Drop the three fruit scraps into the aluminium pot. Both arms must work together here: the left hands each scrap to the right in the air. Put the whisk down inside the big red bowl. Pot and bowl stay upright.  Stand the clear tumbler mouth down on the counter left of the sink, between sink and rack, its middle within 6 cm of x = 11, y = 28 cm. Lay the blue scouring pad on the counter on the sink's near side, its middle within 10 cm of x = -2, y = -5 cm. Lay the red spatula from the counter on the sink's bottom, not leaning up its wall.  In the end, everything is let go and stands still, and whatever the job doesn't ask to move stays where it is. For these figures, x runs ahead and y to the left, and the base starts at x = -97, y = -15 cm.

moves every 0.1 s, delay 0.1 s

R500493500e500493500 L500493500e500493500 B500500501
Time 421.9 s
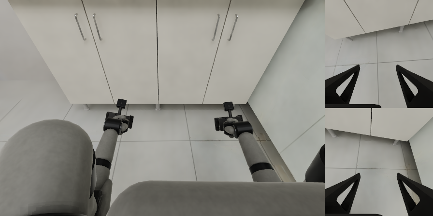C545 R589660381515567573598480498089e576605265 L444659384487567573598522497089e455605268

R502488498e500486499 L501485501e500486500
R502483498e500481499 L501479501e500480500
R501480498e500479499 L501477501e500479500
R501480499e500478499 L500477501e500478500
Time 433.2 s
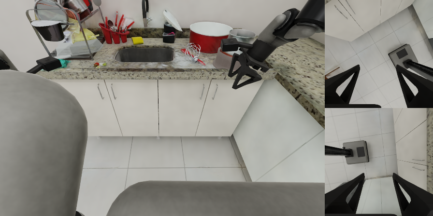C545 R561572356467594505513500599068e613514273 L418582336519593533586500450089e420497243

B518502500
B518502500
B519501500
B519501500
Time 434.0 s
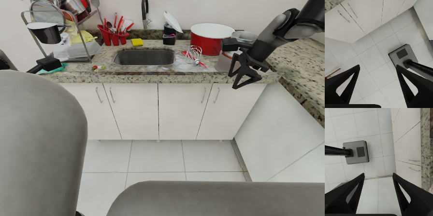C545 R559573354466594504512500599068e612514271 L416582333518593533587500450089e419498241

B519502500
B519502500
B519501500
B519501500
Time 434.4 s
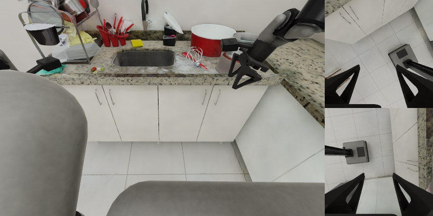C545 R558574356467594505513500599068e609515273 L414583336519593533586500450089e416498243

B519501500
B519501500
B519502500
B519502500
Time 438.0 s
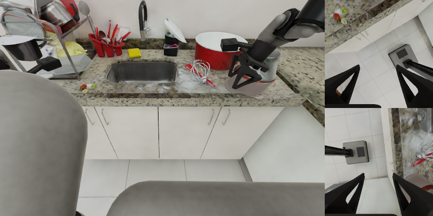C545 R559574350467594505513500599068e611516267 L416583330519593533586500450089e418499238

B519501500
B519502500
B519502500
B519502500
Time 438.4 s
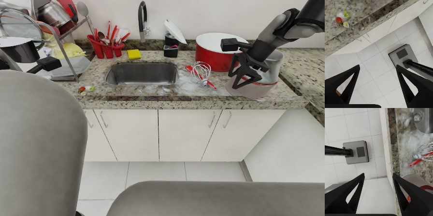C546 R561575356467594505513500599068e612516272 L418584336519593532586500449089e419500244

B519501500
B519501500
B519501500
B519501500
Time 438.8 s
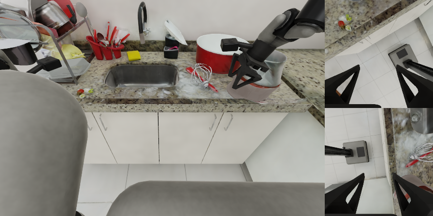C544 R558573351467594505514500599068e609514268 L415582333519593532586500449089e416498240

B519502500
B519502500
B519502500
B519501500
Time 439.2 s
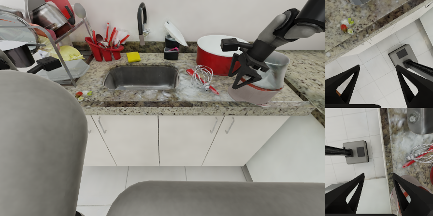C545 R561572355467594505514500599068e612514272 L418581336519593532586500449089e419497244

B518501500
B518501500
B518501500
B519502500
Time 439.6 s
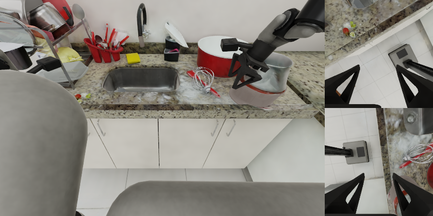C545 R561573354466594504512500599068e613515271 L418582333518593533587500450089e420498240

B519502500
B519502500
B519501500
B519501500
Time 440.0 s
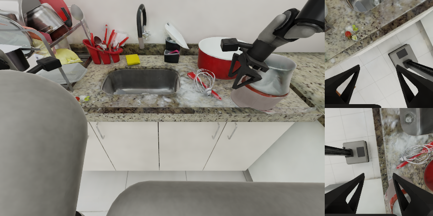C545 R559574355467594505513500599068e611516272 L416583335519593533586500450089e418499242

B519501500
B519501500
B519502500
B519502500
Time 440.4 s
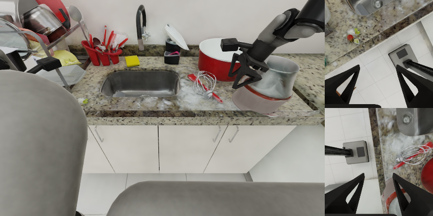C545 R560574353467594505513500599068e611515269 L416583334519593532586500449089e418499241

B519502500
B519501500
B519501500
B519501500
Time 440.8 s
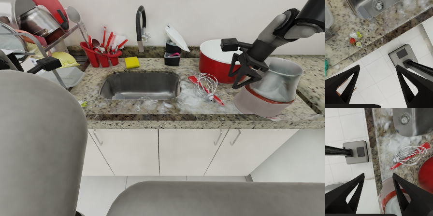C545 R559573354467594505513500599068e611514271 L416582334519593533587500450089e418498241

B519501500
B519502500
B519502500
B519502500
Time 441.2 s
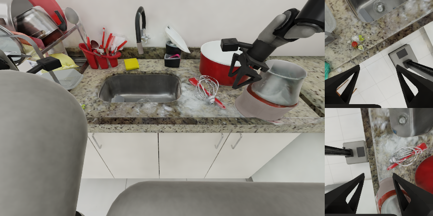C546 R558574355466594504512500599068e610515272 L415583333518593533587500451089e418499241

B519501500
B518501500
B518501500
B518501500
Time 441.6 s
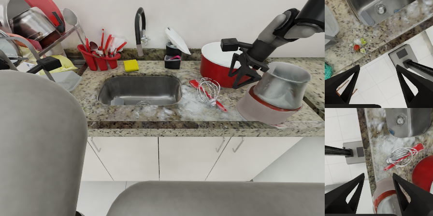C545 R562573355467594505513500599068e614514272 L419582335519593533586500450089e421498243

B519502500
B519502500
B519502500
B519501500
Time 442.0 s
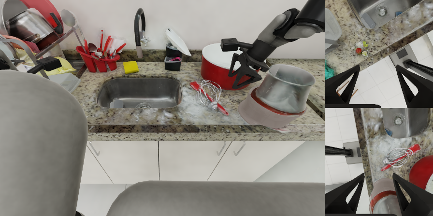C545 R559573355467594505513500599068e611514272 L416582335519593533586500450089e418498242

B519501500
B519501500
B519501500
B519502500
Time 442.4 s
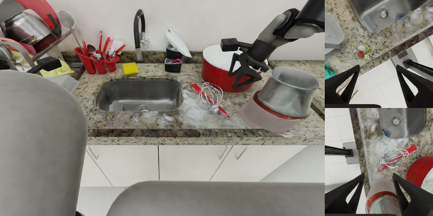C545 R559574352467594505513500599068e611516269 L416584331519593533586500450089e418499239

B519502500
B519502500
B519501500
B519501500
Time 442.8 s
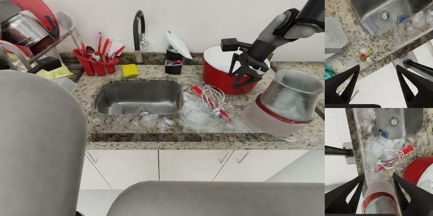C545 R561572354467594505514500599069e611514270 L417581335519593532586500449089e418497242

B519501500
B519501500
B519502500
B519502500
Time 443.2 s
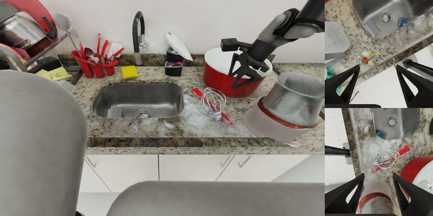C545 R558572352466594505513500599069e610514269 L415581332519593533587500450089e417497240

B519502500
B519501500
B519501500
B513501500
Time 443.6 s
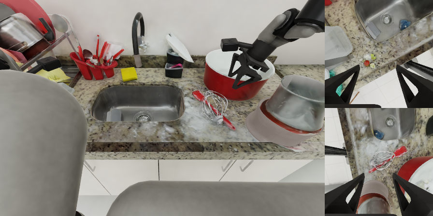C545 R558572354467594505513500599069e610514270 L415581334519593533586500450089e417497241

B508501500
hold
hold
hold
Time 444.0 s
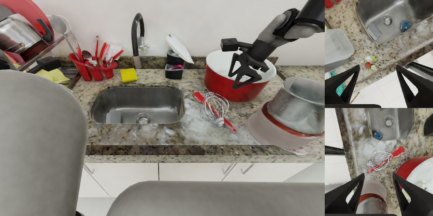C545 R562569356467594505514500599069e613510272 L418578337519593532586500449089e420494245

hold
R500506495500506502487 L498504498498499501460
R501513491500513505487 L495508496497497501460
R504524483498523508493 L489517493494493502474
R506531479498529509500 L487526490492490503494
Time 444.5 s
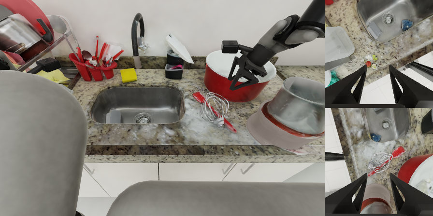C545 R561572354462592511526500596055e614511270 L417579336517594531587501451050e419494245

R507535475498531510500 L484530488491488503500
R507535475497531510500 L485530488491488503500
R508536474497531510500 L484531488491488503500
R505534476498531511500 L485531488491489502500
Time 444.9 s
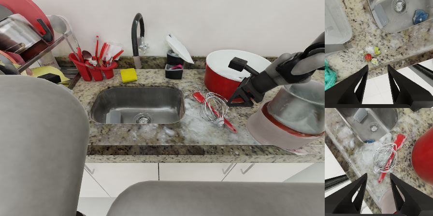C545 R562584346456585528565508575055e618512261 L411591332507597522594500466047e416500250

R505532476498530511500 L486527489491490502500
R506532477498529510500 L488523491492491502500
R504523482498520507500 L493516495495494502500
R502515487498513504500 L495511496497496501500
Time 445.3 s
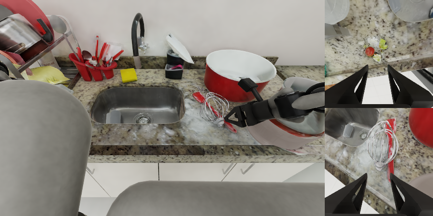C545 R564597338459579545588521543055e619513255 L406600328502599512598501479047e414506255

R501506495500506502500 L497505498
R499502497 L497502498
R499501497 L499501498
R498500497 L499501498
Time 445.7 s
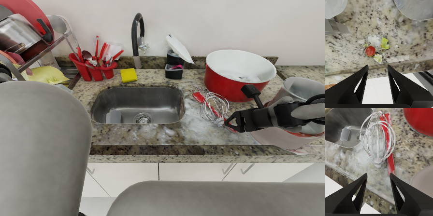C545 R565599337461578548591523536055e619513253 L405602328501599511598501481047e413508256

R498500498 L498501498
R498500498
hold
hold
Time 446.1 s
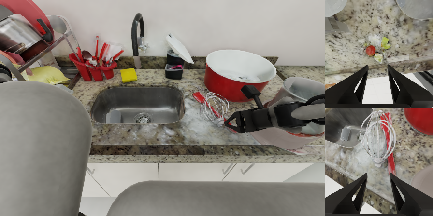C545 R564599336461578548590524536055e619513253 L405603327501599510598501481047e413508256

hold
hold
R498505502500500500490 L500504500
R496510505500499500490 L500509500
R493518510499498499495 L501518500
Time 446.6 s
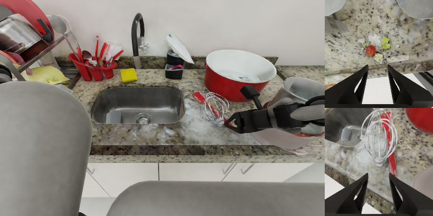C545 R563601336460578548590525536048e619515254 L405604327501600510598501481047e413509256

R493524514500498499500 L501525499
R492521513 L501523499
R494518509 L500517501
R497509509 L499509503
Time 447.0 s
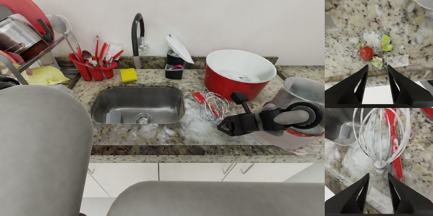C545 R560609339458578545589525538045e620522261 L405612326502600509598500482047e412513258

R500504507e497501508 L500505503
R502500506e497497505 L499501503
R502496506 L499500503
R502497505 L499499502
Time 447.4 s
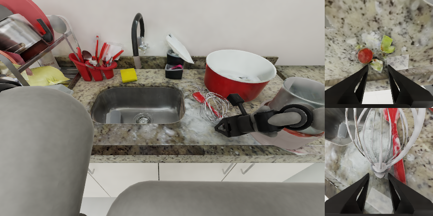C545 R559612340458579546589525538045e619524263 L405614326502600509598500482047e412515259

R503499503 L499499502
R503499503 L499499502
R502498503 L499499502
R501498502
R501498502
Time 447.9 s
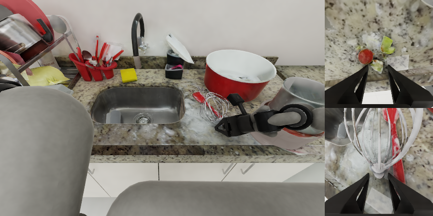C545 R559612341459579546589525538045e619524263 L405614327502600510598500482047e412515259

hold
hold
R500500500500499500495 L500499500500500500495
R500500500500499500495 L500499500500500500495
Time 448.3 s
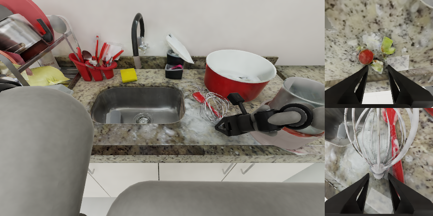C545 R559612341459579546589524538044e619524263 L405614327502600510598500482046e412515259

R500499500500500500490 L501499500500500500490
R499499499499500500490 L501499500500500500490
R499499499499500500490 L501499500500500499490
R499500499500499500490 L500500500500500499490
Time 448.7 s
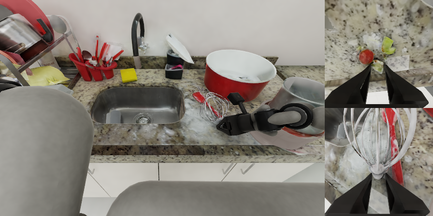C545 R559611341459579546589524538030e619524263 L405614327501600510598501482032e412515259

R500500500500500500490 L501499500500501499490
R500500499500500500490 L501500500500500500490
R500500500500500500490 L502500500500500499495
R500500500500500500495 L500499500500500500495
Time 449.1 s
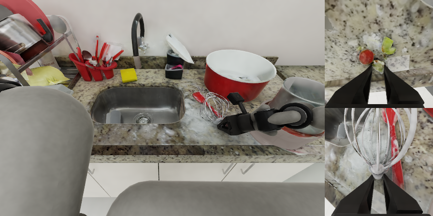C545 R559611341459579546589524538020e619524263 L405614327501599510598501481027e412515259

R500500500500500500495 L500499500500500500495
R500500500500500500495 L500500500500500500505
R500499500500500500505
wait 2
R499489500 L501489500
R499477500 L503478500
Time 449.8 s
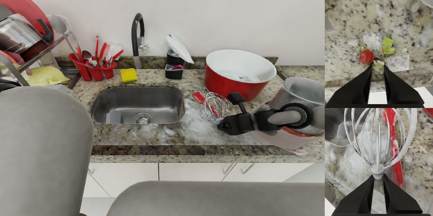C545 R559611341459579546589524538020e619523263 L405614327501599510598501481027e412514258

R498457501 L507461501501500499500
R499443503 L510451502
R502440508502499499500 L525457507502502494500
R504444510502499497500 L539468511503503490500
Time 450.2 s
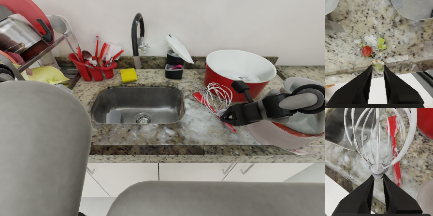C545 R559596341459579545589525539020e619516260 L409601328503599511598499481027e413508256

R509453520502496495500 L556482512503503485500
R514459530502494493500 L565490515503504482500
R523469544502492490500 L569492518504505481500
R525475551502489488500 L569492518505504482500
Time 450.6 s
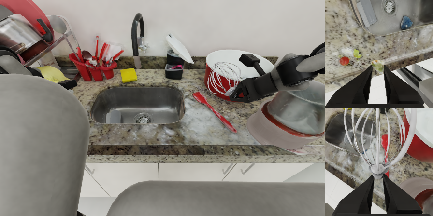C545 R565579350463582543588516544020e617511261 L431594332526596514595478477027e413508256

R525481557502489489500 L569491519506504482500
R523485557501490491500 L568492518505505482500
R520491558500492494500 L568493517504505482500
R518495560500493496500 L569493517505504482500
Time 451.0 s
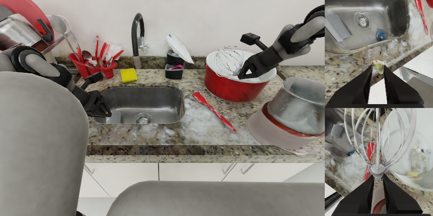C545 R578572373471587540583502556020e613516276 L458591339550584518585456470027e412515261

R515501558500494498500 L570492517505504482500
R512505556500495499500 L569493516504504482500
R505517542500496500500 L568493515504504482500
R498527528500496501500 L564493515504504483500
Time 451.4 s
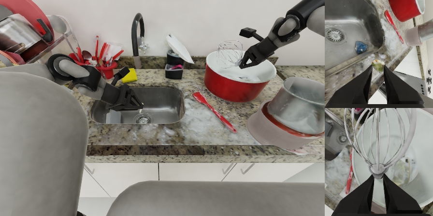C545 R588576395473589537579499561020e602521292 L486589346571567520569438462026e413527270

R494541515500497501500 L546495511503503487500
R497551507 L530497509502502492500
R499554503 L512498506501500497490
R501550504 L503498504501500499495
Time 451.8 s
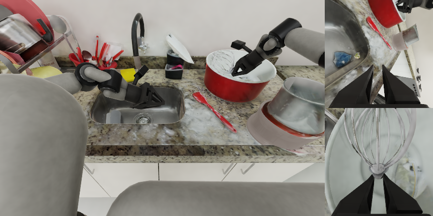C545 R587593401470589535577500564020e596529299 L504587349582554518556429458018e415539276

R500500500 L500500500500500500492
R500500500500500500500 L500500500500500500494
R502495505 L500500500500500500495
R502503502 L500499501500500500496
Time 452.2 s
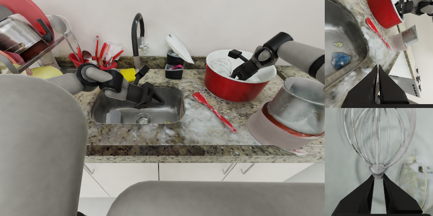C545 R588600401471589536578500563020e595533300 L504587349583553518556428458003e416539277

R499503499
hold
R500497502
R500497502
